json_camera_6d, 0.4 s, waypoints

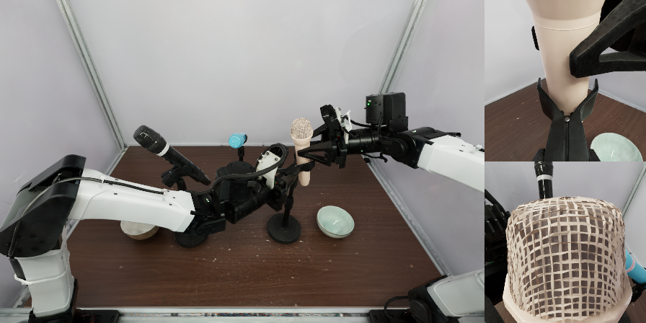R 146 -35 554, -97 9 24, 9 -77 63, 34. L 114 35 577, 75 -35 56, 66 48 -58, 29. Camera 645, 0 -78 -63
{"right": {"position": [0.146, -0.035, 0.554], "rotation": [-0.244, -0.627, -0.740, 0.088, -0.774, 0.627], "gripper": 0.034}, "left": {"position": [0.114, 0.035, 0.577], "rotation": [0.068, -0.807, -0.587, 0.659, 0.478, -0.581], "gripper": 0.029}}

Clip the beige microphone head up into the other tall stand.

{"right": {"position": [0.146, -0.036, 0.554], "rotation": [-0.244, -0.620, -0.746, 0.095, -0.781, 0.618], "gripper": 0.000}, "left": {"position": [0.114, 0.035, 0.577], "rotation": [0.066, -0.807, -0.587, 0.660, 0.476, -0.581], "gripper": 0.000}}
